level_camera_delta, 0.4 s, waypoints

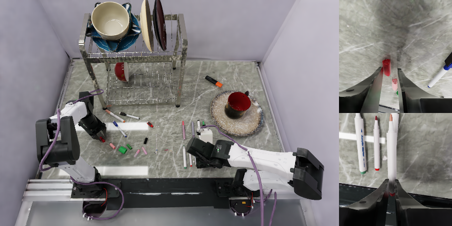R 155 904 280, -11 91 40, 99 6 13, 12. L -307 933 408, -3 100 3, 68 0 73, 25. Camera 956, 2 87 50, 100 -2 0

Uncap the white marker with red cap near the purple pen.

R531533505510513493488 L507474494502503502499
